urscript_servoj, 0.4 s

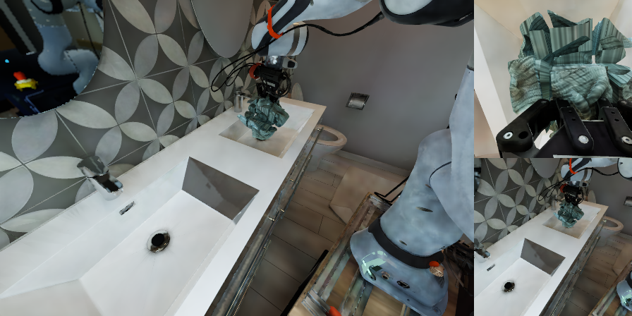R joints 25 19 -45 -106 20 121 56, 609 -163 123, 5 1 -100, 99 12 5, 31. Camera 124 445 446, 58 -50 -65, -66 -75 0
servoj([0.4323, 0.3373, -0.7791, -1.8534, 0.3406, 2.1166, 0.9729])
rq_move(163)

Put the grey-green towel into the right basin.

servoj([0.3161, 0.4620, -0.7615, -1.7882, 0.4548, 2.1339, 0.8279])
rq_move(255)
